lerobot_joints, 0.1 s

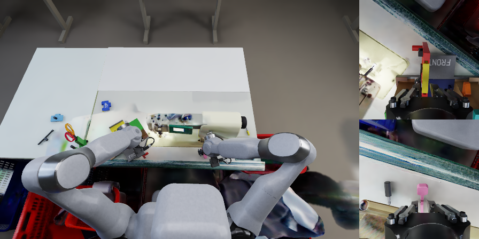R joints -115 -60 59 120 -28 15 -31, 397 -135 12, 21 7 -98, -31 95 1, 17. L joints 84 72 -38 -122 -27 -5 32, 407 257 127, 22 15 -96, -59 81 -1, 21. Camera 59 -20 1171, 43 3 -90, 2 -100 -2
{"right_j1.pos": -115.0, "right_j2.pos": -59.8, "right_j3.pos": 59.3, "right_j4.pos": 120.0, "right_j5.pos": -27.8, "right_j6.pos": 15.3, "right_j7.pos": -30.9, "right_grip.pos": 20, "left_j1.pos": 84.5, "left_j2.pos": 72.1, "left_j3.pos": -38.1, "left_j4.pos": -122.5, "left_j5.pos": -26.8, "left_j6.pos": -4.6, "left_j7.pos": 32.4, "left_grip.pos": 24}

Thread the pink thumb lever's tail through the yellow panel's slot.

{"right_j1.pos": -115.0, "right_j2.pos": -59.8, "right_j3.pos": 59.3, "right_j4.pos": 120.0, "right_j5.pos": -27.8, "right_j6.pos": 15.3, "right_j7.pos": -30.9, "right_grip.pos": 16, "left_j1.pos": 84.5, "left_j2.pos": 72.1, "left_j3.pos": -38.1, "left_j4.pos": -122.5, "left_j5.pos": -26.8, "left_j6.pos": -4.6, "left_j7.pos": 32.4, "left_grip.pos": 25}
